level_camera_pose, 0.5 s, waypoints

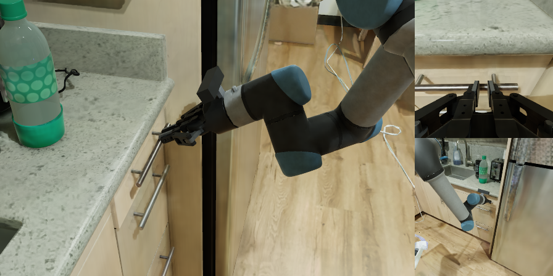R -79 582 789, -83 53 19, 22 0 97, 14. Camera 511, 0 60 80, 100 0 0
R480645447417553519522500597014

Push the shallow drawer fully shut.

R479647446417553519522500597014
